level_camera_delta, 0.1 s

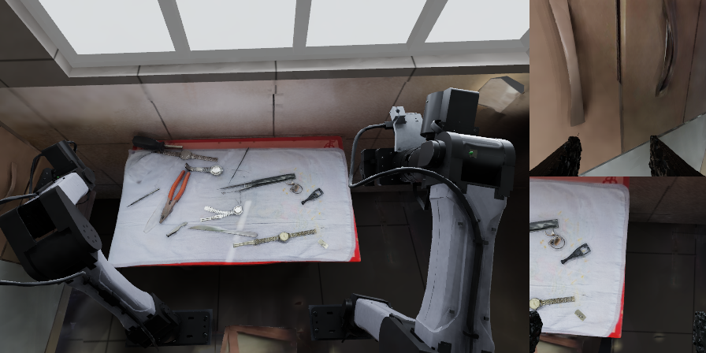R 239 525 281, -3 90 44, 100 1 5, 94. L -635 741 327, -86 50 0, 50 86 -4, 45. Camera 821, -2 89 45, 100 2 0

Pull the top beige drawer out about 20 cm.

L468480509501496519499
